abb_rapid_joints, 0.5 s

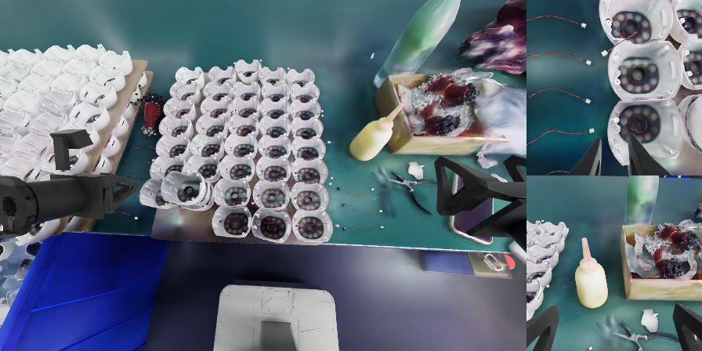R joints 32 -4 -2 127 -3 -25 1, 438 -247 191, 94 0 -35, 1 -100 2, 89. L joints -17 63 -20 -114 82 32 -25, 430 327 74, 48 -21 -85, -10 -98 18, 21. Camera 312 39 424, 40 4 -92, 4 -100 -2
T_ROB_R: MoveAbsJ [32.0,-4.0,-2.4,126.8,-3.1,-25.2,1.1], vmax, fine, tool0;
T_ROB_R: g_MoveTo 89.1;
T_ROB_L: MoveAbsJ [-16.5,63.4,-19.8,-113.7,82.0,31.9,-24.6], vmax, fine, tool0;
T_ROB_L: g_MoveTo 21.2;

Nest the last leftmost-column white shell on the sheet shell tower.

T_ROB_R: MoveAbsJ [32.2,-3.8,-2.2,126.9,-2.9,-25.0,0.9], vmax, fine, tool0;
T_ROB_L: MoveAbsJ [-13.4,61.0,-23.0,-109.7,78.3,32.2,-22.3], vmax, fine, tool0;
T_ROB_L: g_MoveTo 22.0;
